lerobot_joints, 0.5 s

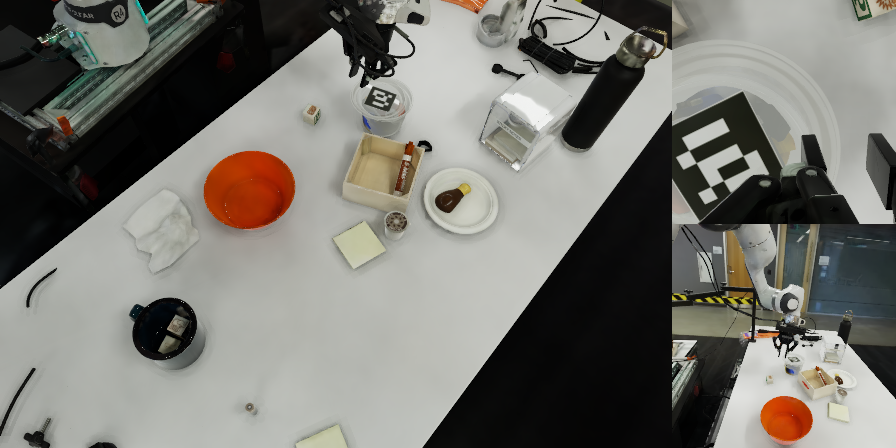R joints 2 30 23 -118 -23 134 -37, 497 215 103, -13 -14 -98, -97 21 10, 28. Camera 886 -445 903, -26 38 -89, 82 57 1
{"j1.pos": 2.0, "j2.pos": 30.2, "j3.pos": 22.7, "j4.pos": -117.6, "j5.pos": -23.0, "j6.pos": 134.2, "j7.pos": -37.4, "grip.pos": 32}

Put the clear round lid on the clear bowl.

{"j1.pos": 3.1, "j2.pos": 30.7, "j3.pos": 21.7, "j4.pos": -117.2, "j5.pos": -24.4, "j6.pos": 135.0, "j7.pos": -35.6, "grip.pos": 0}
